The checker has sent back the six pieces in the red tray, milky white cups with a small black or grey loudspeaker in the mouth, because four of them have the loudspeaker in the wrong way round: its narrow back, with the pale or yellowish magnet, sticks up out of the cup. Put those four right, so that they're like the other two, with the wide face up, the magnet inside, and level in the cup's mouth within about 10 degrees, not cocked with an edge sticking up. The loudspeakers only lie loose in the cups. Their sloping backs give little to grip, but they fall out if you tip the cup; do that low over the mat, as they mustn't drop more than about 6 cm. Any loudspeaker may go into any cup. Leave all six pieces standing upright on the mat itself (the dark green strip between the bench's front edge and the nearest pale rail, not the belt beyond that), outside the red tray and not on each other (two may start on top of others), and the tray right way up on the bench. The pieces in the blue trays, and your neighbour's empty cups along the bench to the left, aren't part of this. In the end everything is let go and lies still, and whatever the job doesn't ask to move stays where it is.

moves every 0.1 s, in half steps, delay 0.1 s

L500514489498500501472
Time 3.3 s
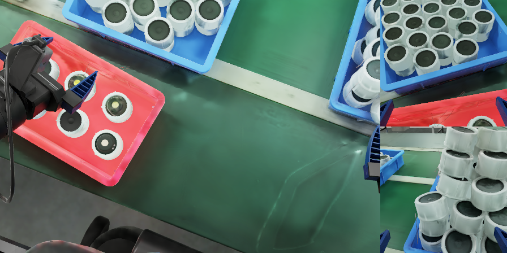C581 R598704279508529595599504490102e551692160 L446704314549559564579502439102e407694212

L500528478496502501472
L502558456493502505483e483476440
L504578440491504506500e479466420
L504600423488506507500
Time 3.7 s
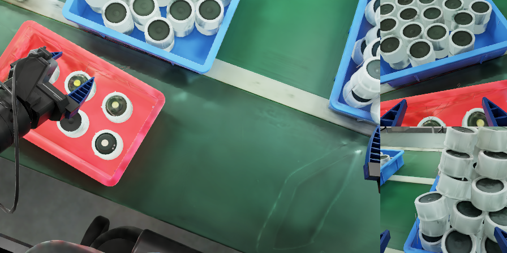C581 R598704279508529595599504490102e551692160 L447712309548561563578502438075e407692205

L504604421487504505500
L503596426487502505500e493460434
L503586432490502506500e476458449
L502562450491504506500
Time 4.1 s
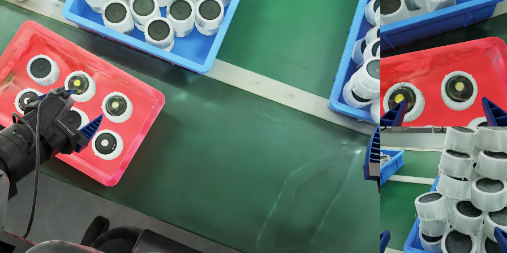C581 R598704279508529595599504490102e551692160 L448730295547567557576501435075e407686191

L501542465493502503500
L499518487
L500508494e481488501
Le479490502
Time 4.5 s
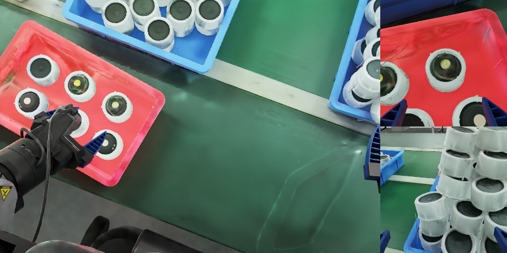C581 R598704279508529595599504490102e551692160 L448737289547570554576500435075e405683187

L499502496
hold
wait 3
L507508506
L511518513
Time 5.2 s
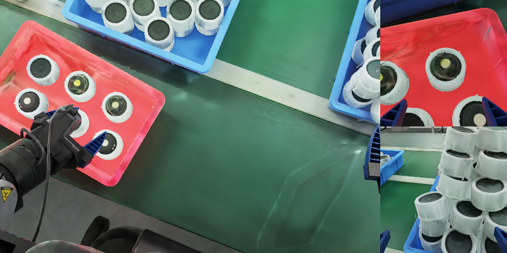C581 R598704279508529595599504490102e551692160 L448738289546570554575501434075e403682189

L524532523e488514530
L531540529e487518539
L534544532
L535544534
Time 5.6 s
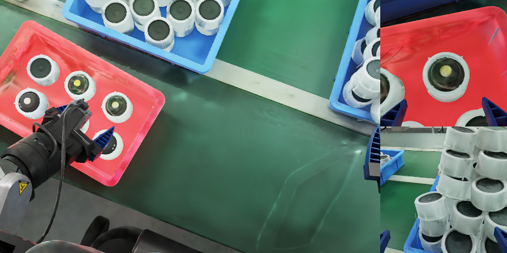C581 R598704279508529595599504490102e551692160 L452745293546570554576500435075e403685193

L533540534
L532538533e500520545
L526530528e490512540
L521524520
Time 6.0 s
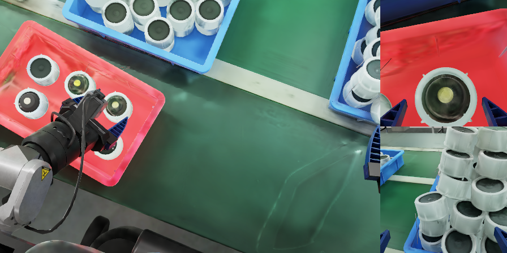C581 R598704279508529595599504490102e551692160 L457753300546570554576500435075e405690201

L513514512
L509506507
L505502502502502499472e488498509
L503500501502502499471e488496507
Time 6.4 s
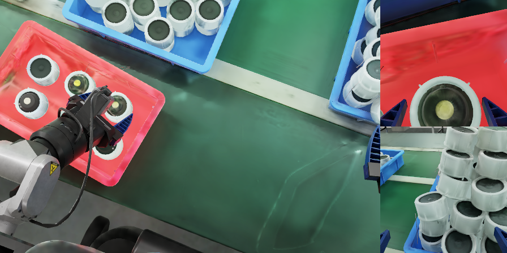C581 R598704279508529595599504490102e551692160 L460755302547570554575501434063e405691204

L500502500500500500483
L502502499497500499485
L502502499497500499485
L502500499500500500485
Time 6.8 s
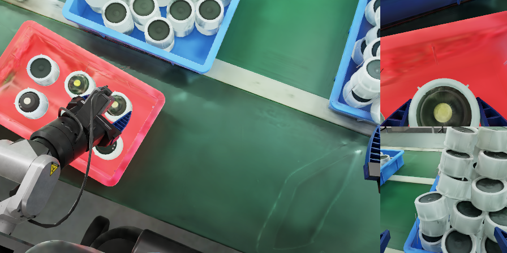C581 R598704279508529595599504490102e551692160 L460755302547570554575500434062e404691205

hold
L500500500
L500490500
L500478500
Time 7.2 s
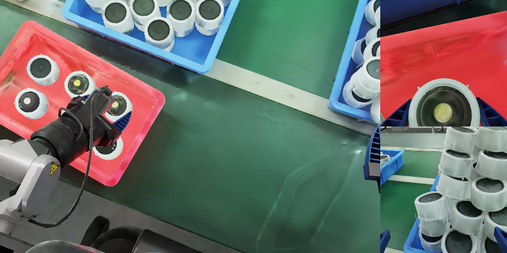C581 R598704279508529595599504490102e551692160 L460755302547570554575500434062e404691205

L498452501
L497432503
L498424505e475488503
L498424505e473488508
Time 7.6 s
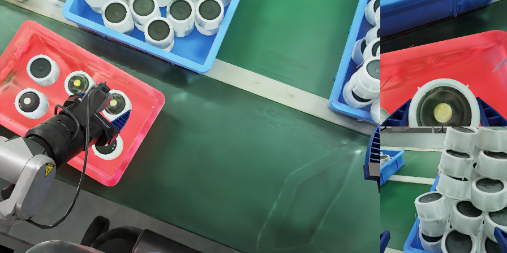C581 R598704279508529595599504490102e551692160 L460746302547570553575499434062e403690204

L497442503
L497458503
L496480501
L497490503
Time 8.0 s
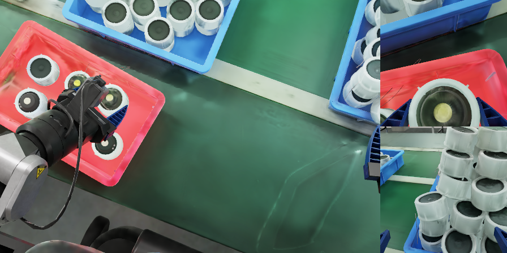C581 R598704279508529595599504490102e551692160 L460736302547570554575500434062e399688205

L498496501
L499496503
L499496503
L499496503
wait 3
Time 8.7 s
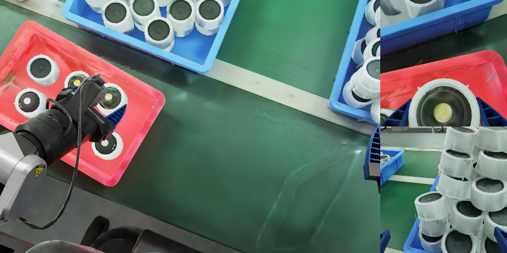C581 R598704279508529595599504490102e551692160 L460735302547570554575501434062e399688205

hold
L516500487498508501490
L532500472498516501490
L565500447498532501490
L589500424497544503490
L606500409497552503490
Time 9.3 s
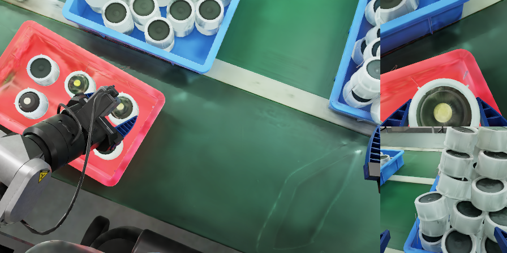C581 R598704279508529595599504490102e551692160 L471735292555572542561500420062e398688209

L615498403497556503490
L618504400498558505490
L617508405500560504490
L617530403500560504490
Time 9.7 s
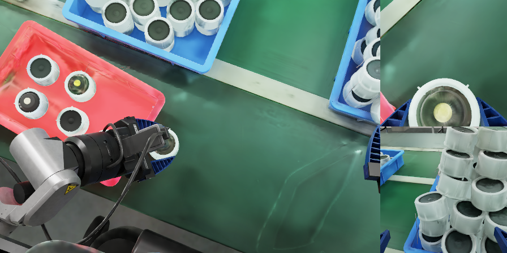C581 R598704279508529595599504490102e551692160 L491736275564574520529500404062e399691217

L616550401500558504490
L609558406505562507490
L603560412511566506490
L580548434532576500490
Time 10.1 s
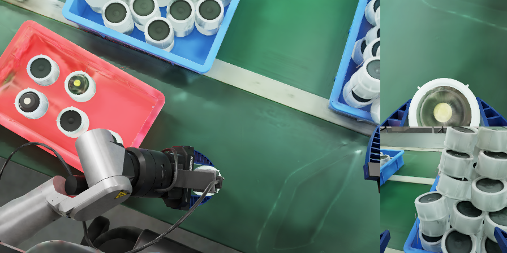C581 R598704279508529595599504490102e551692160 L512746255564577493486503401062e410696230

L559534449549588494490
L528520474559590492490
L509508490564588488490
L498504501566588487490
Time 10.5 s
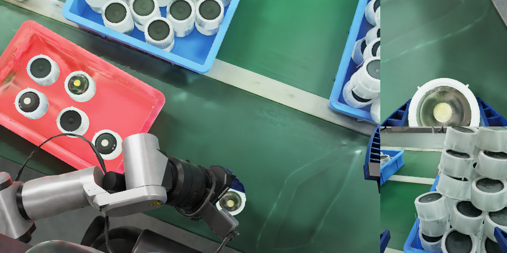C581 R598704279508529595599504490102e551692160 L522751247559579483433537435062e418696245

L497504499565588490490
L500502500564588488490
L500500500563590486490
L499500498561590487490
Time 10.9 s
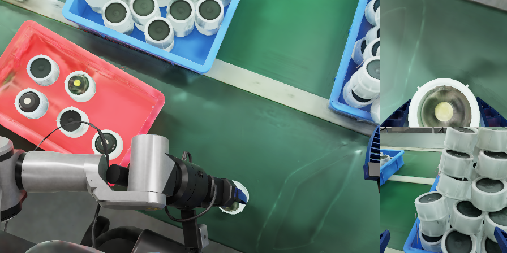C581 R598704279508529595599504490102e551692160 L522752248556581484421558520062e418689261

L500502500561590487490
L499502498561592485490
L498504501561592485490
L497512503560588478490
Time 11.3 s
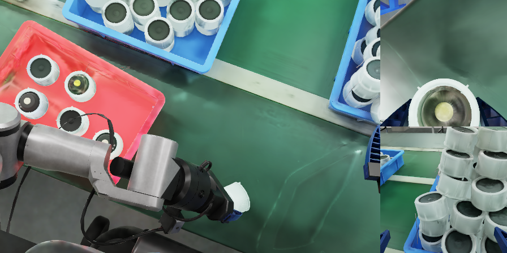C581 R598704279508529595599504490102e551692160 L522752248555582483457545579062e421681271

L499516503557586471490e502466532
L494518502549570466490
L497512503538556459490
L493510503521534462490
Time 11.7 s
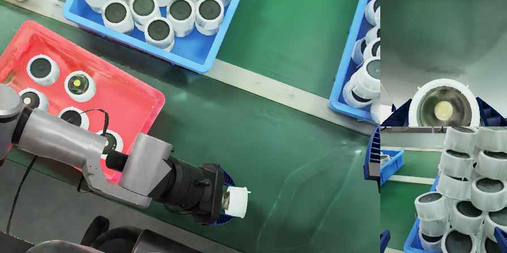C581 R598704279508529595599504490102e551692160 L524753247566572479522508597062e420675277

L493508505508516467490
L494508500499506477490
L491510499497500486490
L494508500
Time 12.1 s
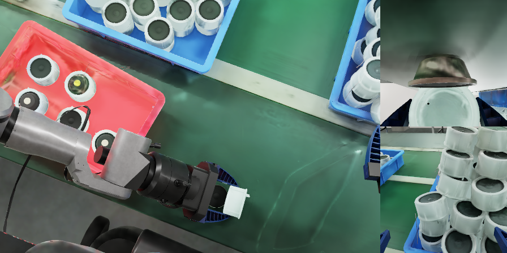C581 R598704279508529595599504490102e551692160 L524753248577559476529501596062e417674277

L496508500
hold
hold
hold
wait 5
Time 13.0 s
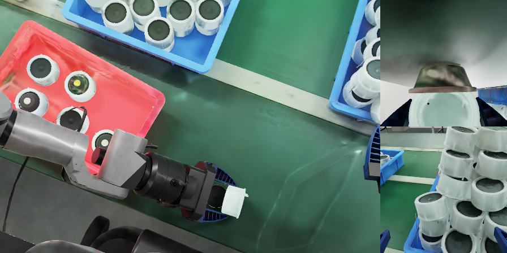C581 R598704279508529595599504490102e551692160 L523754248578558476528501596062e416675276

L504496499493496503490
L509490496487490505490
L517484495463470516490
L525478492440452523490
L529478491430440530490
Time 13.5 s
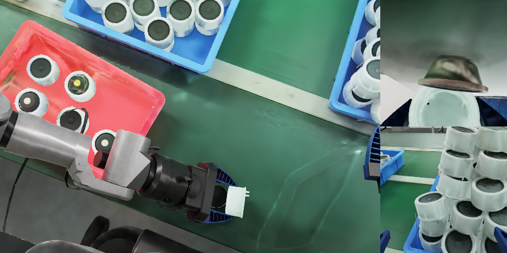C581 R598704279508529595599504490102e551692160 L525753248576561477512522597062e416677274

L527484492427434533490
L529486491424428532490
L528492494426426531490
L524492495427426527490
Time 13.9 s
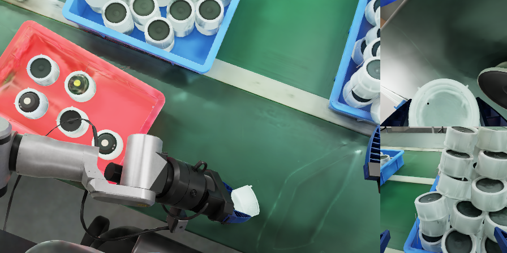C581 R598704279508529595599504490102e551692160 L529752246571568479458564565062e416686264

L518492497426426525490
L510496498425424523490
L507496502426424520490
L501498502426424520490
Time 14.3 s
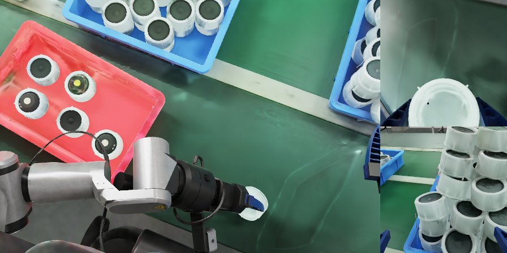C581 R598704279508529595599504490102e551692160 L532751244569569480428569494062e419695250

L501498504427424522490
L501502502425424523490
L501506504426426520490
L499518503436434519490
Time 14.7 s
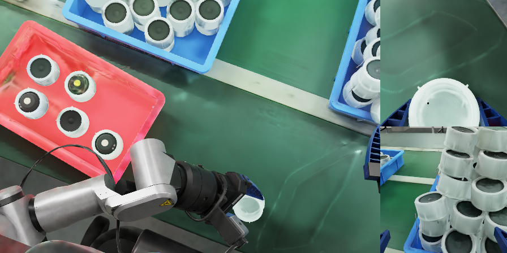C581 R598704279508529595599504490102e551692160 L532751244569570480443535426062e423699236

L499524503445442517490
L498522501465464509490e502500499
L499518503483482505490e488496524
L496514501495496504490
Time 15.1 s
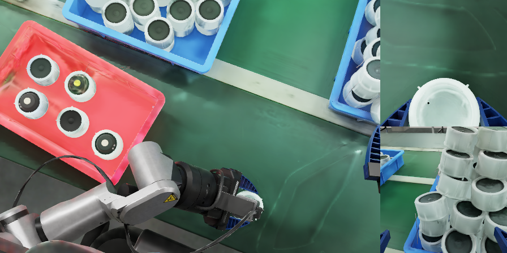C581 R598704279508529595599504490102e551692160 L532756244569570480472501404062e426701230

L501504502
L501502502500500500514
L499502503500500500513e492498514
L498500501500500500510e492498514
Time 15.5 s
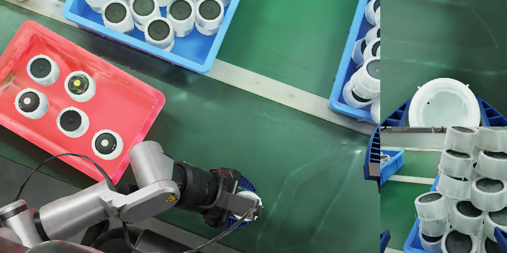C581 R598704279508529595599504490102e551692160 L532756244569570480472500404068e425700231

hold
hold
hold
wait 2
L491492504
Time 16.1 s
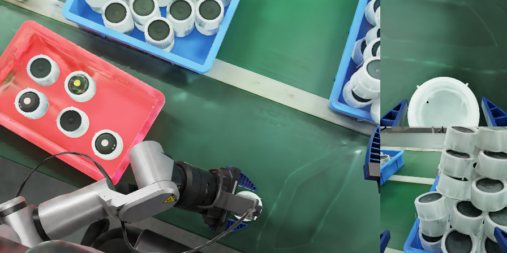C581 R598704279508529595599504490102e551692160 L532756244569570480472500404074e424700233

L481484507
L454474514
L433466520
L418468526501500508493e431478516
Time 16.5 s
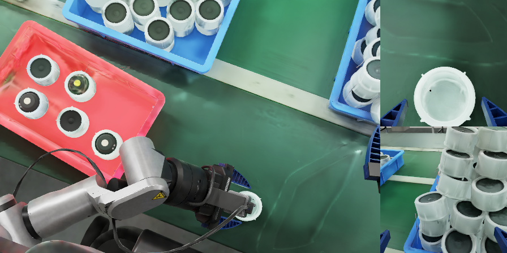C581 R598704279508529595599504490102e551692160 L526752246569570480472500404074e419699234

L416472527503500512493e436476519
L423480524506500515495
L433490520507498519500
L456496515506500515500
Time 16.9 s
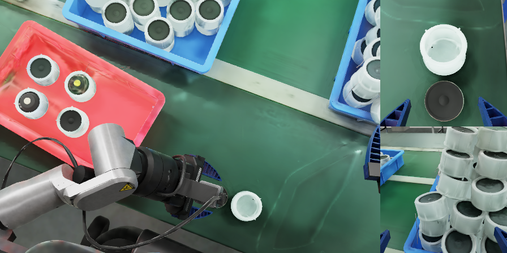C581 R598704279508529595599504490102e551692160 L510746250562576482472500404067e408695237

L472500511504500509500
L488500507
L495500504e494494513
Le495496510
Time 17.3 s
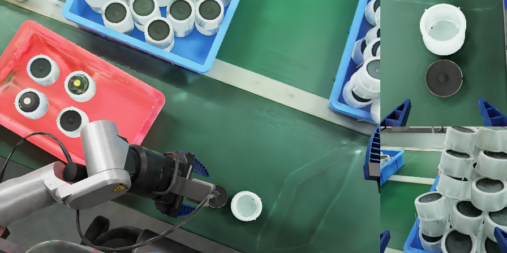C581 R598704279508529595599504490102e551692160 L506746252558580484472500404067e406694239

hold
hold
hold
L509512494
L519522493
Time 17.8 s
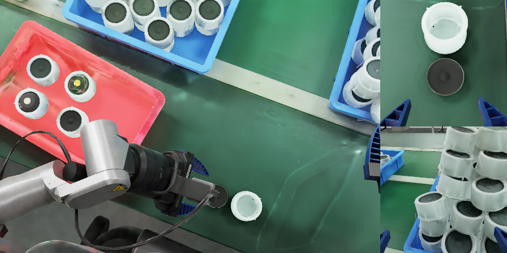C581 R598704279508529595599504490102e551692160 L506746252558580484472501404067e406693239

L531538490
L539550489
L534548489
L529540491
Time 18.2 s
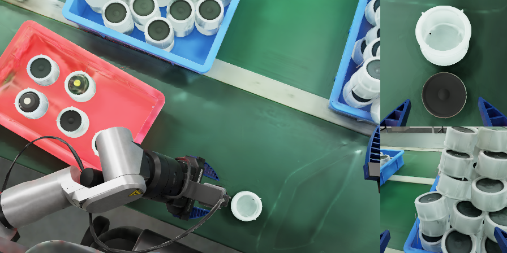C581 R598704279508529595599504490102e551692160 L512754250558580483472500404067e411696238

L517526495
L508514499
L501506502501500502468
L501504502501500502468
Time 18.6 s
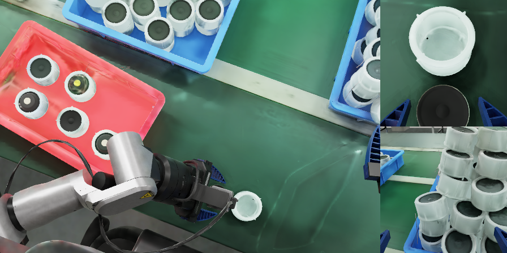C581 R598704279508529595599504490102e551692160 L515758249558580483472500404061e414697237

L501502502500500500480
L501502502500500500488
L498502501500500500488
L498504501500500500488
hold
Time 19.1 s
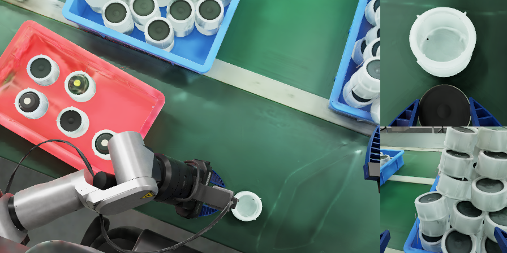C581 R598704279508529595599504490102e551692160 L515758249558580483472500404048e415697237

hold
L500488500
L500474500
L504452500
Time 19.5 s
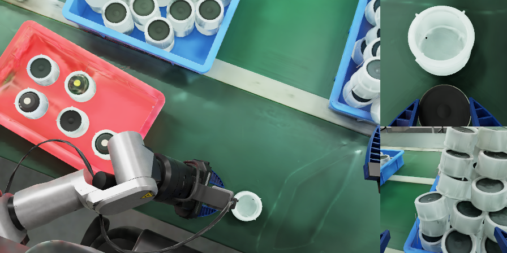C581 R598704279508529595599504490102e551692160 L515757249557580483471500404048e415697238

L507440502
L523448499
L536462494
L539478489e527502524
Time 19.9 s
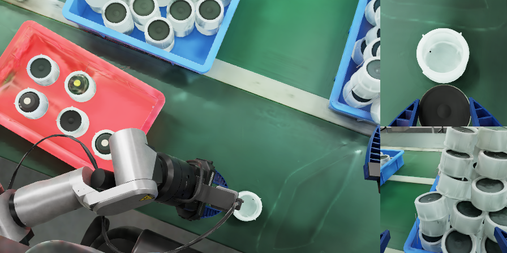C581 R598704279508529595599504490102e551692160 L517748248557580483472500404048e416697239

L532490489e519498527
L514500497
L504500500
hold
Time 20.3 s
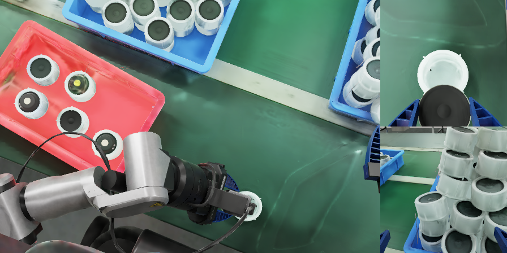C581 R598704279508529595599504490102e551692160 L522746246557580483471500404048e420697243

hold
L514498497
L526498494
L541502488
L548508485e542500520
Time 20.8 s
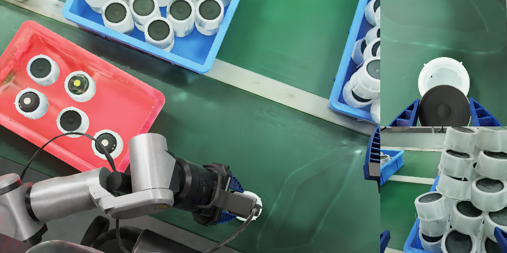C581 R598704279508529595599504490102e551692160 L525746246558580483472500404048e422698243

L538514487e528496523
L521520494
L508522499
L504518499
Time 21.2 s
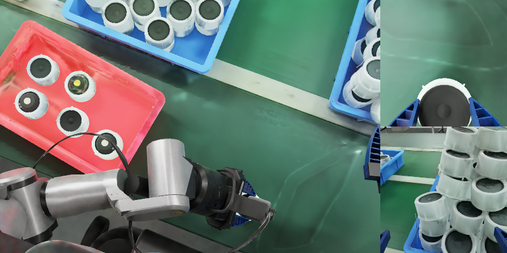C581 R598704279508529595599504490102e551692160 L531750244558580483472500404048e427698245

L502512499
L501506497e500496515
L501502497500500500514e498494518
L498502501501500502512
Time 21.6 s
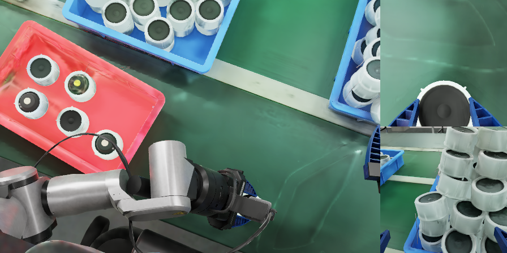C581 R598704279508529595599504490102e551692160 L532751244558580483472500404049e427698246

L498502501501500502509
hold
L493490503
L489478504
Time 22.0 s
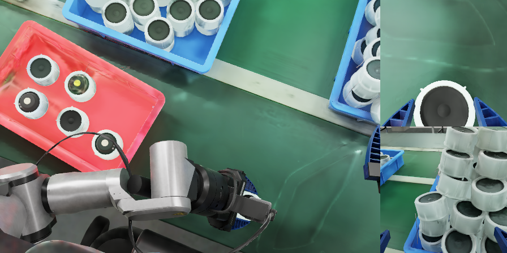C581 R598704279508529595599504490102e551692160 L532751244557580483472500404059e427697247

L483458507499498498515
L481442507499500498515e479486528
L483452507499500498509e482484531
L490464508
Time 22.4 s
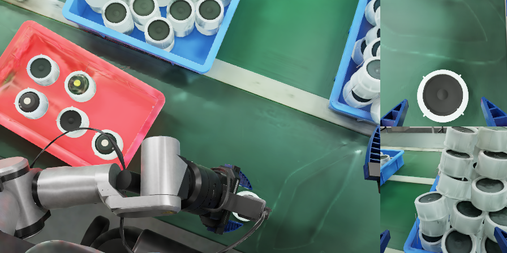C581 R598704279508529595599504490102e551692160 L528744245557580483472500404073e424696250

L494482502
L501490502
L502494499
L502494499
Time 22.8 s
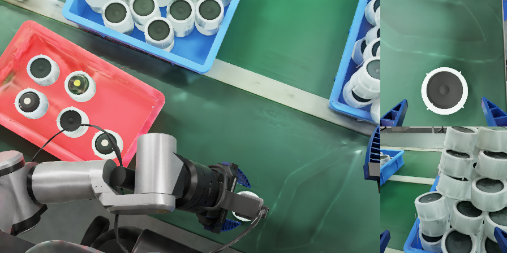C581 R598704279508529595599504490102e551692160 L526741245557580483472500404074e423695252

L503496501
hold
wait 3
L484500508500502500500
L466500518499506498500
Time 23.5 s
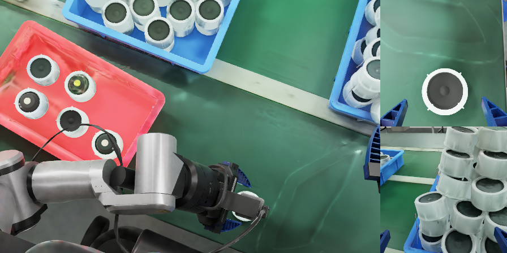C581 R598704279508529595599504490102e551692160 L526740245558580483471500404074e421694253

L428500537499512496500
L401500549499516496500
L380504566499518496500
L374502567498522494500
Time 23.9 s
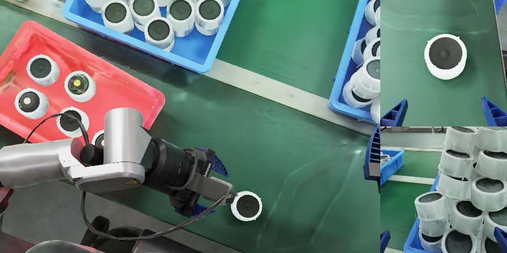C581 R598704279508529595599504490102e551692160 L508739254558577474459500409074e405685258

L366506574499520496500
L367506572497518497500
L369506571497518497500
L368504569495518498500
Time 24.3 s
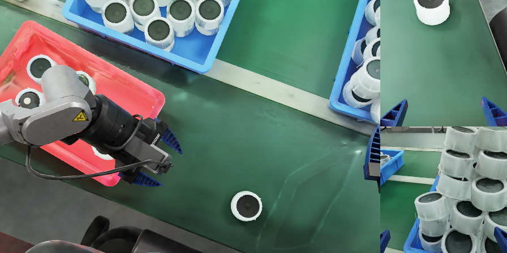C581 R598704279508529595599504490102e551692160 L485740266557574464445501416074e391673261

L368506569495518498500
L370508568495518498500
L387514562497518497500
L400518558497516497500
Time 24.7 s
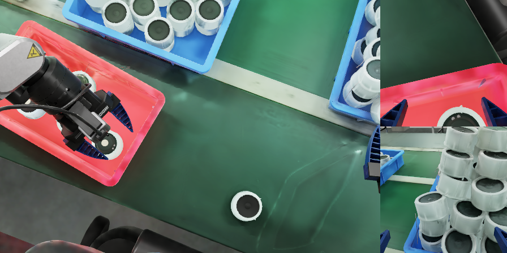C581 R598704279508529595599504490102e551692160 L458741279552572453433500426074e388667263

L435518538497510497500
L464514523497504499500e518488529
L485508506e508486520
L488506503
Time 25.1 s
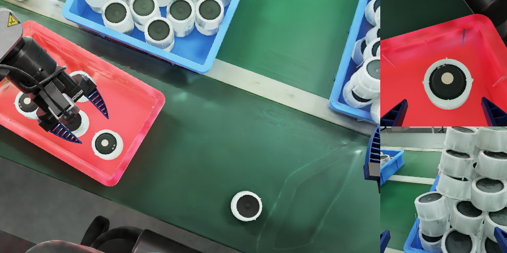C581 R598704279508529595599504490102e551692160 L446744286550570449428501431074e392666268

hold
hold
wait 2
L507510491
L515520483
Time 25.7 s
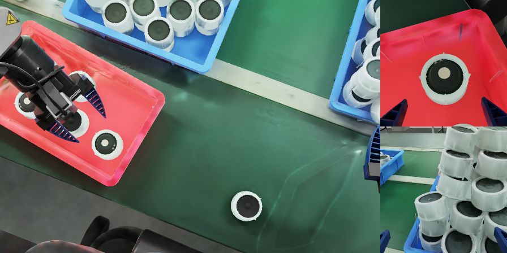C581 R598704279508529595599504490102e551692160 L446744287550570449428501431074e393665269

L524536469
L530546460e506510498
L528542461e506506500
L520534469
